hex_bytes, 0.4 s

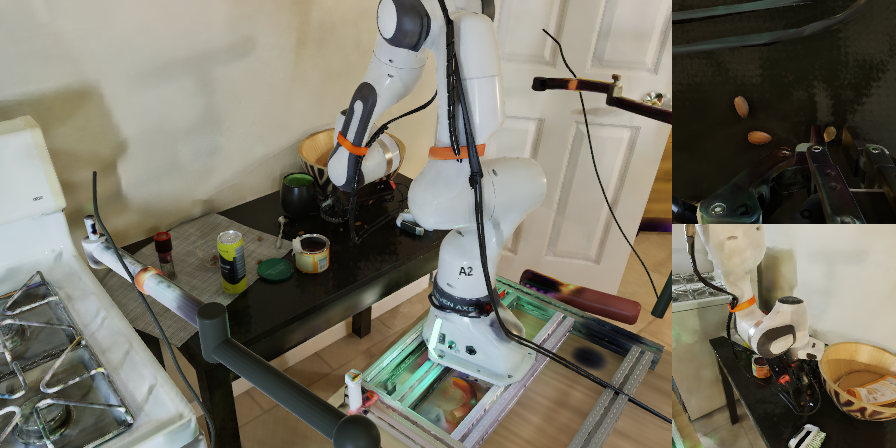R 17 836 1360, -8 98 15, -88 0 -47, 20. Camera 859, 0 52 85, 100 0 0

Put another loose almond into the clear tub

8028037FF800800800C66
